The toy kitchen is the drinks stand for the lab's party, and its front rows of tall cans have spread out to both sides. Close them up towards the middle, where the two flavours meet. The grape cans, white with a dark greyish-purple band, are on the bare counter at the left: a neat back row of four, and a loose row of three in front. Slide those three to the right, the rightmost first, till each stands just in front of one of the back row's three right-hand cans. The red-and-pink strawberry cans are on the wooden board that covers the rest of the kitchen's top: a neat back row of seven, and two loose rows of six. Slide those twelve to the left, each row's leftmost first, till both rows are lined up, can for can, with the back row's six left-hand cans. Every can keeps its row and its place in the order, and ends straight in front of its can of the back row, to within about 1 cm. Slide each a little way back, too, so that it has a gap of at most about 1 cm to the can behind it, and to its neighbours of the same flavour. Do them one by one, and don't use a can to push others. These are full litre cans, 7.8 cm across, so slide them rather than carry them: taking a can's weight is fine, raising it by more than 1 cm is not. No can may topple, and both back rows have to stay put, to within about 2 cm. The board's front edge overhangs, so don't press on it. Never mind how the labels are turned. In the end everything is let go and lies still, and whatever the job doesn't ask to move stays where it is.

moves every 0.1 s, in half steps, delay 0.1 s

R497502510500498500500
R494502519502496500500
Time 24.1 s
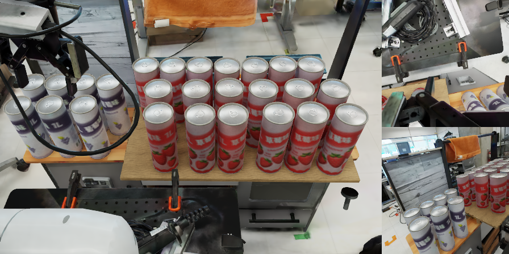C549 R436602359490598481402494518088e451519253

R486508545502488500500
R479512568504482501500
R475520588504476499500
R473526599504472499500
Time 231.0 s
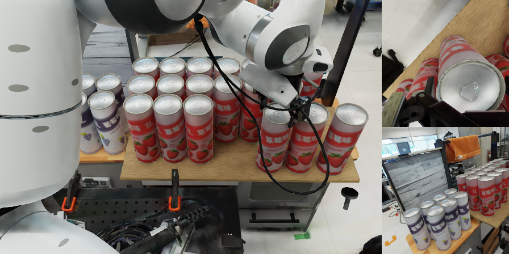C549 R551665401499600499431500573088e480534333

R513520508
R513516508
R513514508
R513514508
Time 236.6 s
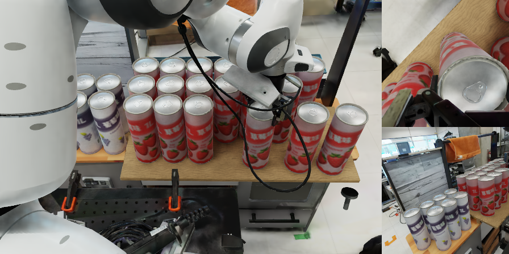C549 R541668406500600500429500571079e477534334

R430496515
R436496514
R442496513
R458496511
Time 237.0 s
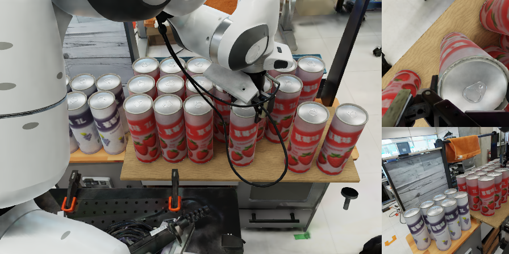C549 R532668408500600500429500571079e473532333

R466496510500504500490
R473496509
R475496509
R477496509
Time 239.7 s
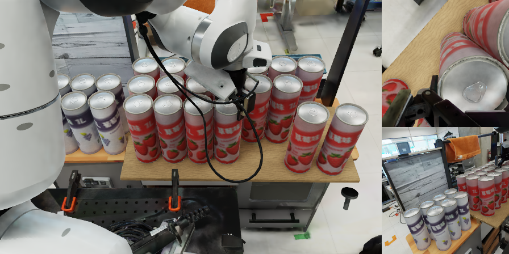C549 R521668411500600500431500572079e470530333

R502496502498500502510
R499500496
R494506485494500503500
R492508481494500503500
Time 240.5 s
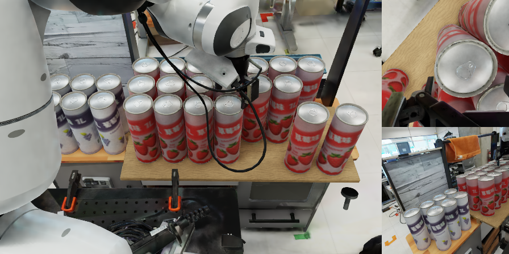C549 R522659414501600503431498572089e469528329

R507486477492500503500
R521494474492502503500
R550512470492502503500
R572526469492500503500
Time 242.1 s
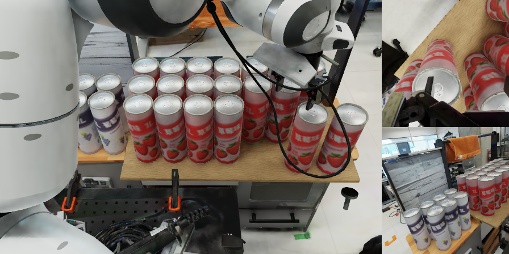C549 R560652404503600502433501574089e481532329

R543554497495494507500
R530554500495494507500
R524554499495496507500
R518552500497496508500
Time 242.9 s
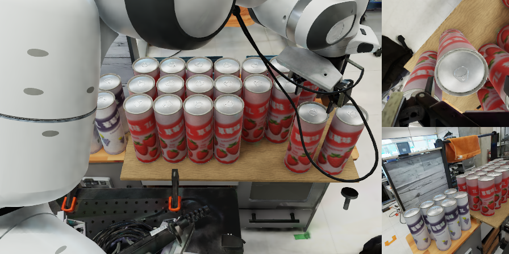C549 R572653402503600501433501574089e487537331

R508552501497494508500
R506552501497494506500
R502552500497494508500
R498550500497494508500
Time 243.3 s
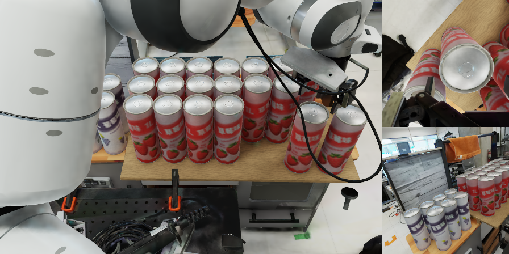C549 R574653402503600501433501574089e488538332

R496550501497494508500
R492550501497496508500
R492550503497496508500
R490550503497496508500
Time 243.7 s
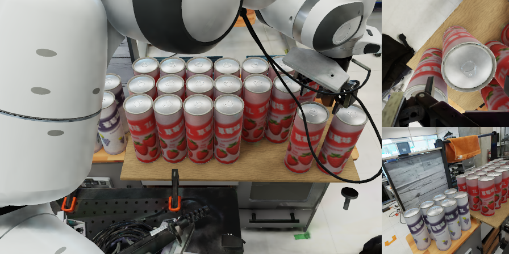C549 R575654402503600501433501574089e489539332

R494544501495496505500
R498532500
R500516500
hold
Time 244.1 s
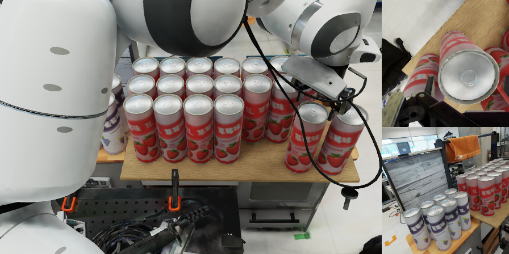C549 R574660402500600500431500573089e490541335

R498494500
R498492500
R496494498
R497496496
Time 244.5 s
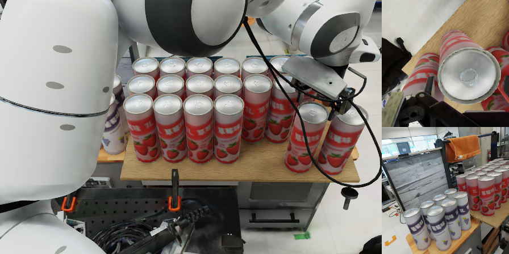C549 R575660402500600499431501572089e490542335

R497498496
R497498496
R494498497
R494498497
R494498497
R494498497
R494498497
R496498498
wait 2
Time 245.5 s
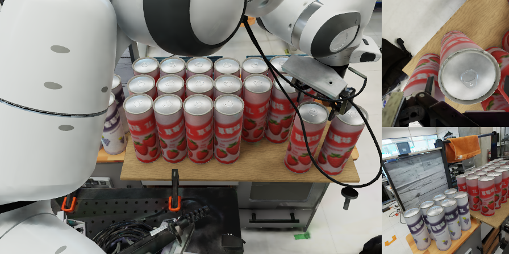C549 R574659402500600499431501572089e490542335

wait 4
R502504502
R504508502
R504512502
R506514503
R505520505
R507522505
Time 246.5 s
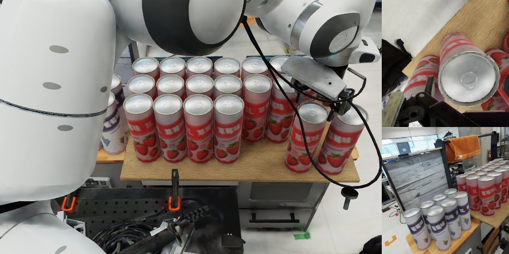C549 R574660401499600499431500572089e490542335

R507528505
R509532507
R511530507
R511530507
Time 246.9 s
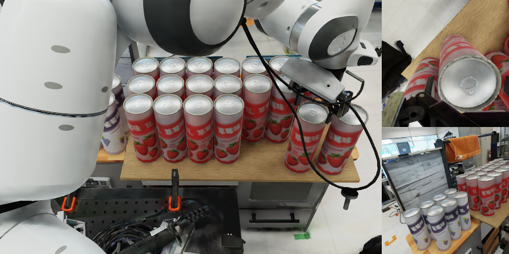C549 R573662401499600498431501572089e490542335

R513530508
R513526508
R511526507
R511528507
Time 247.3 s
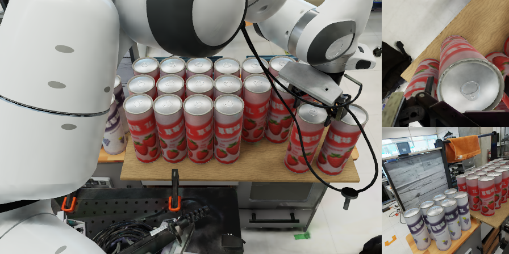C549 R573664401499600498431501572089e490543336

R511526507
R513524508
R513520508
R513516508
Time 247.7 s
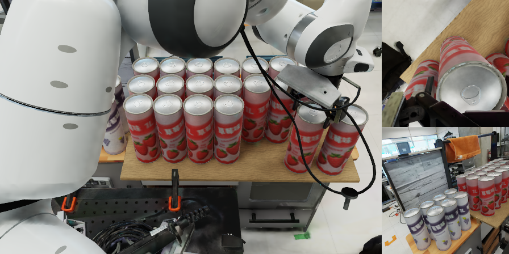C549 R572666401499600498431501573089e490544336

R513514508
R513514510
R513514508
R511512507
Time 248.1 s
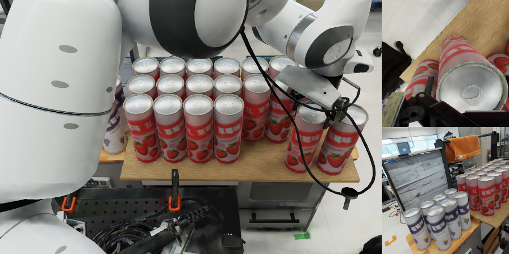C549 R573666401499600498431501573089e491544337

R509508505
R507504505
R505500505
R505498505
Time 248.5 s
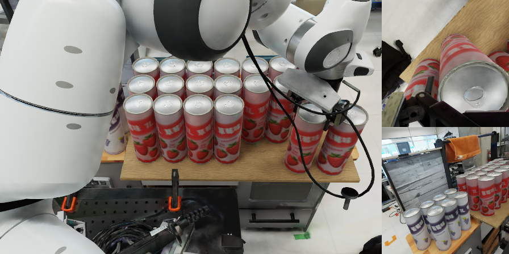C549 R574668401500600499432501573089e491545337

R503498504
hold
hold
hold
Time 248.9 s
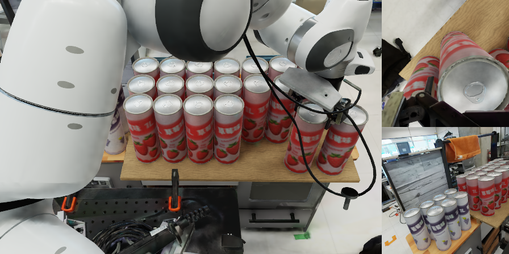C549 R574668402500600500431501573089e492545337

hold
hold
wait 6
R498498498500500500482
R500500498500500500482
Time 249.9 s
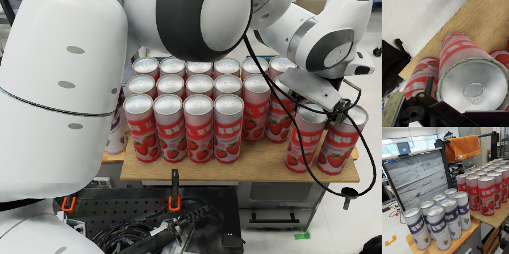C549 R574668402500600499431501573089e492545337

R500496498500500500485
R498494500500500500492
R498490500500500500492
R498488500500500500492
R498488500
R498488500
R498488500
R498486500
R498488500
R498488500
R498488500
R498490500
R500490500
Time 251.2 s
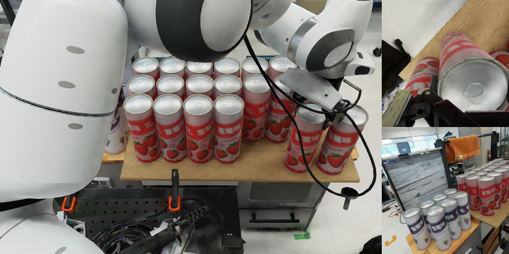C549 R574668402500600499431500573079e492545337

R500492500
R502492500
R502494500
R502494500
R502494500
R502494500
R502494500
R502494500
R502494500
R502494500
R502494500
R502496500
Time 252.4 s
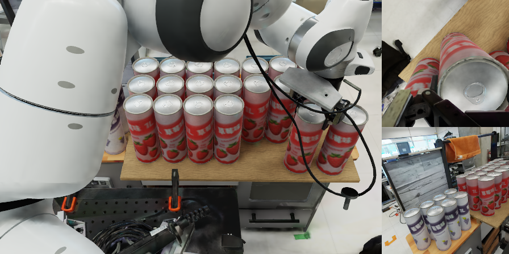C549 R574668402499600499431500573079e492545337

hold
hold
hold
hold
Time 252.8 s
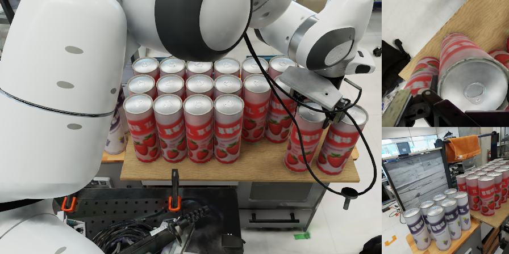C549 R574667402499600499431500573079e491545337

R494502501
R488500502
R473500509
R458500515
R441500519
R431498521
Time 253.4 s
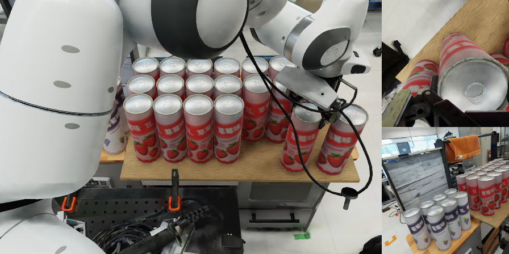C549 R571667402499600499430500572079e490544337

R425498523
R423498522
R425496521
R427496517
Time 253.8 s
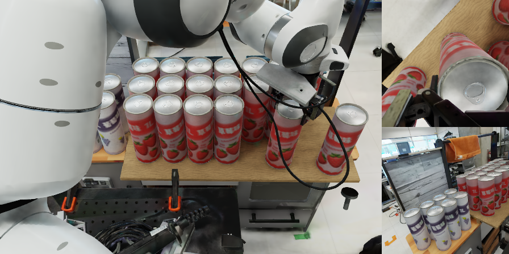C549 R560668406498600499430500571079e485541337

R433496516
R442496513
R459496509
R469496508
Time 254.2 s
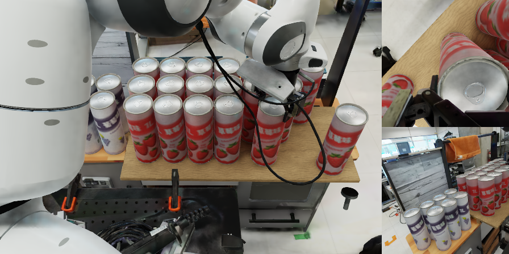C549 R549668409498600499430500571079e481538337

R475496507
R479496507
R481496508
R481496510
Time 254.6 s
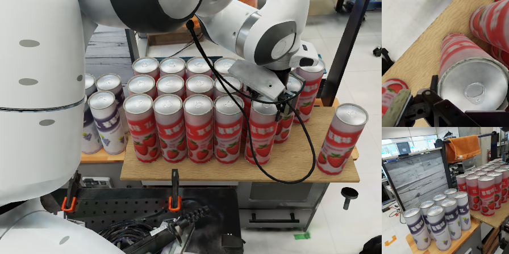C549 R545667409498600499430500571079e479537336

R485496508
R487498508
R489498509
R493498507
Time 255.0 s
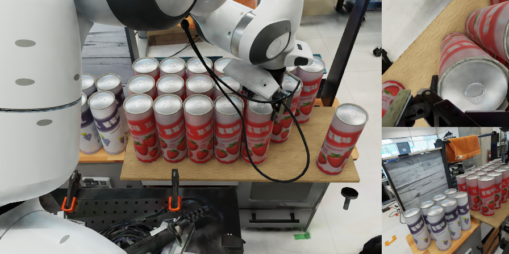C549 R543667410498600499430500571079e478536336

R497498508
R499500506
R501500506
R501502506
R501502506
R501502506
R503502506
R501502506
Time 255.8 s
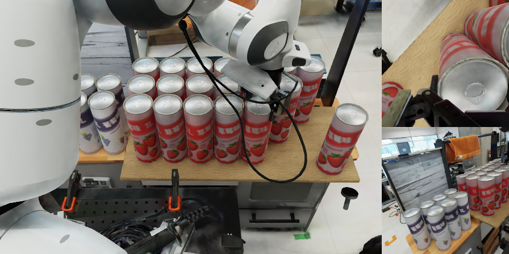C549 R542668410498600499430500571079e478536336

R501502506
R501502504
hold
hold
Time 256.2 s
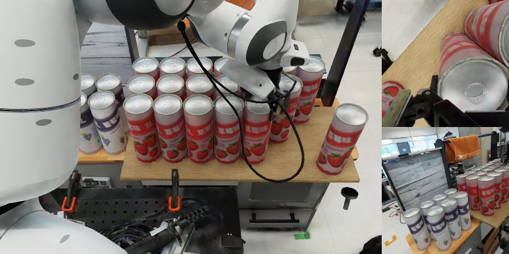C549 R542668410500600499431500572079e478536336

hold
R502500500500500502514
R502498500500500502510
R502496500500500502510
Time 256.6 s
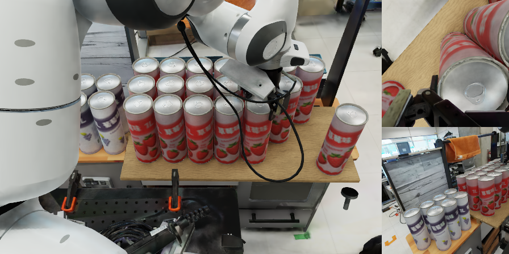C549 R542667411500600500431500573083e477536336

R499502496
R495506489494500503500
R494508483492500503500
R492500481491500505500
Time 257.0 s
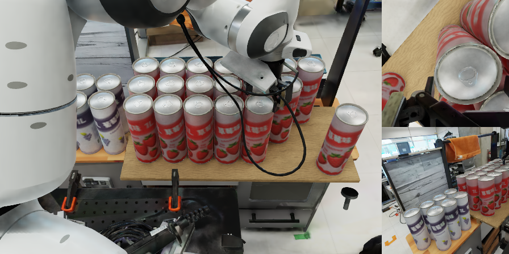C549 R543663413501600503431499573089e477534334

R492490481491500505500
R492484481491500505500
R493480479491500505500
R509488475491500505500
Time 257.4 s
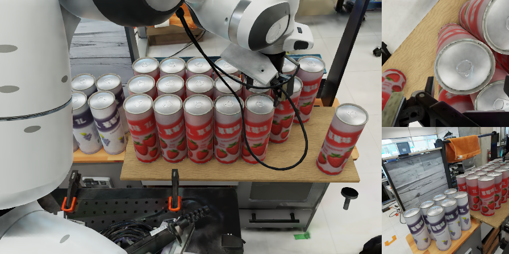C549 R543657413502600503431499573089e476532332

R524496473489500505500
R552512468489500505500
R575524467489498505500
R572534471491496505500
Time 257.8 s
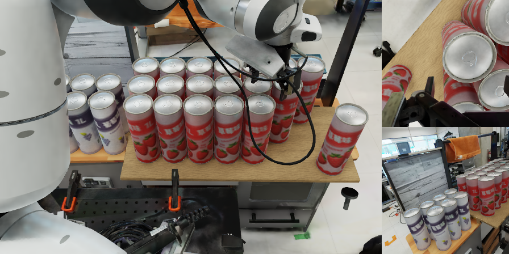C549 R545651412502600503432499573089e476530330

R582544472491494507500
R586550477491494507500
R589554481491494507500
R595556484491494507500
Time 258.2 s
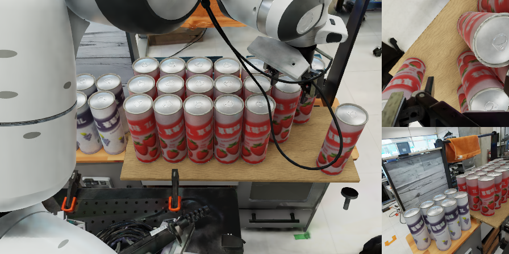C549 R559650407503600503433500574089e481532330

R595556486493494509500
R594558488493494509500
R594558488495494509500
R594560490495494509500
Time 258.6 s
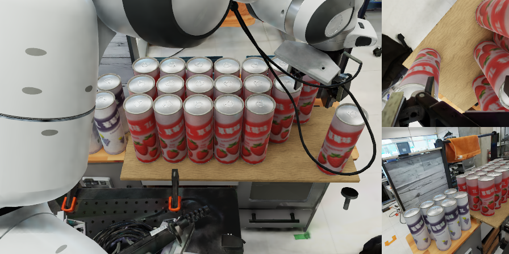C549 R573651404504600501433502574089e487537332

R582560492495494509500
R573560495497494510500
R561560498497492510500
R550558500497492510500
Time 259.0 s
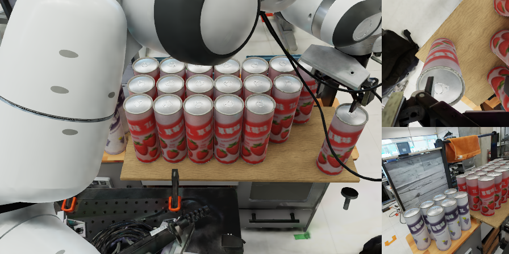C549 R586652401504600501433502575089e494543334

R536556503497492510500
R528556504497492510500
R522556505497494512500
R518554502498494512500
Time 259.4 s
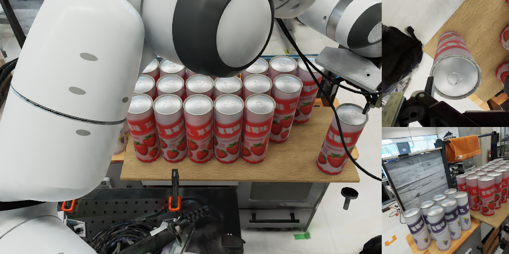C549 R593653401505600500433503574089e497547334

R516554502498494512500
R512554502499492510500
R510556503499492510500
R508556503498492512500
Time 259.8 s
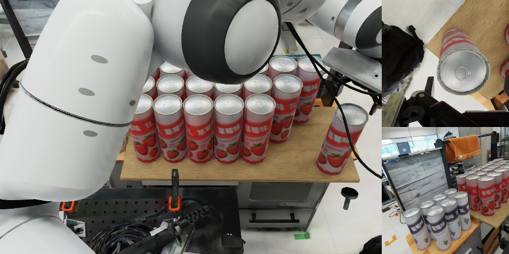C549 R597653400505600500433503574089e500550335

R506556503498492512500
R503554504498494512500
R499554506499494510500
R493554505499494510500
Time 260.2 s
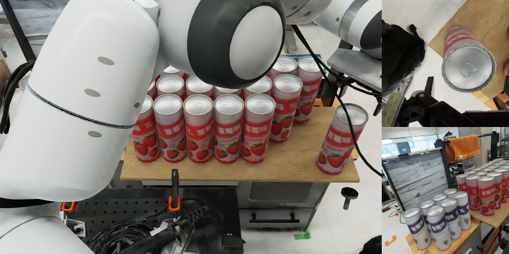C549 R599653400505600500433503574089e501551335

R491554505498492512500
R489554505498492512500
R489554505498492512500
R494550503499494508500
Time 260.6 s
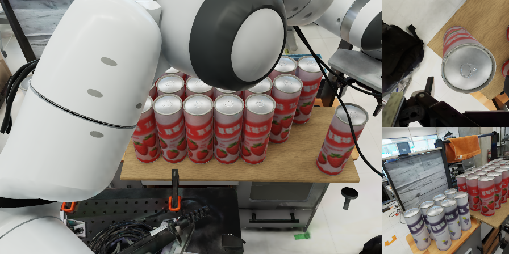C549 R599654400503600500432502574089e501553335

R498540502499496506500
R500524500
R500508500
hold
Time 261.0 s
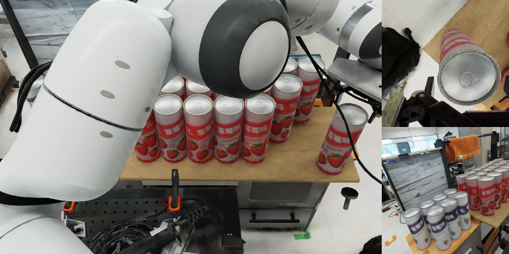C549 R598661400500600500431500572089e503556337

R498492500
R496492499
R494496497
R494498497
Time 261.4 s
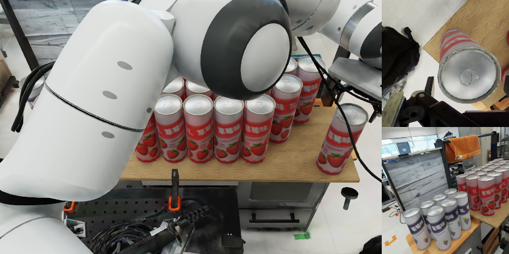C549 R599660401500600500430500572089e504557337

R494498497
R494498497
R494498497
R494498497
R495498495
R495498495
R496498498
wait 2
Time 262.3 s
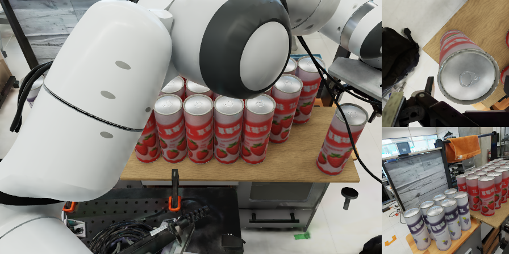C549 R598660400500600500431499572089e503556336

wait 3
R502504500
R504508501
R504510501
R506514503
R508518503
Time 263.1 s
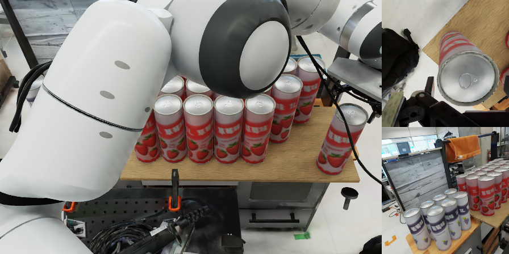C549 R597660400499600500431499572089e503556336

R508522503
R510526503
R511530505
R513528506
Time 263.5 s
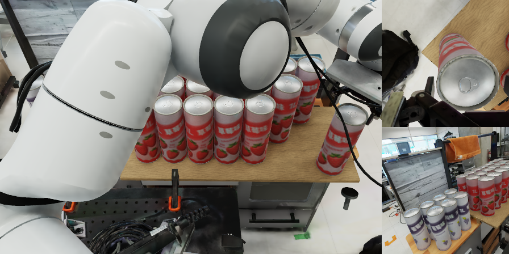C549 R597661400498600500431499572089e503556336

R513528506
R513528506
R513526506
R513526506
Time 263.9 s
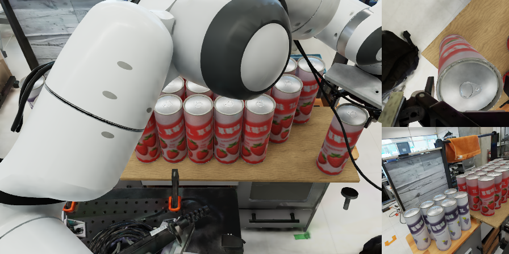C549 R597664399498600499431499572089e504557337

R513526506
R513524508
R513522508
R513518508
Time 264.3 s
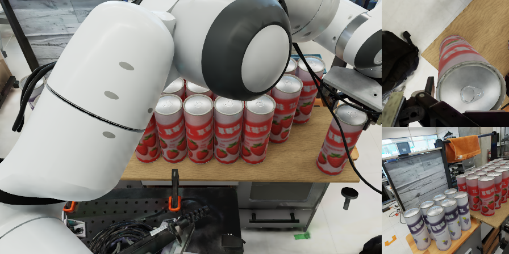C549 R596666399499600499431500572089e504558337

R513516508
R513514508
R513514508
R513514506
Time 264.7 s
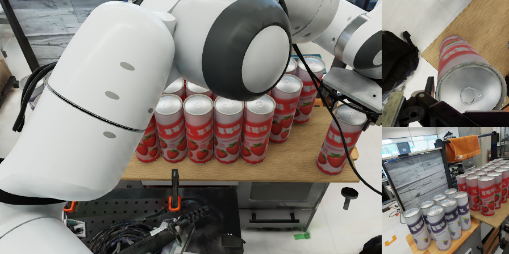C549 R596666399499600499431500572089e504558337

R511512505
R510508503
R508504503
R508498503
